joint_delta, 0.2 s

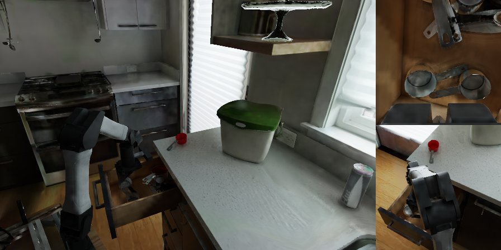R joints 31 107 67 -45 -5 38, 244 199 -63, 3 13 -99, -11 -98 -13, 0. Camera -56 -581 603, 61 66 -44, 74 -67 1

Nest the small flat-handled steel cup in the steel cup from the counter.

R468501487505499336519
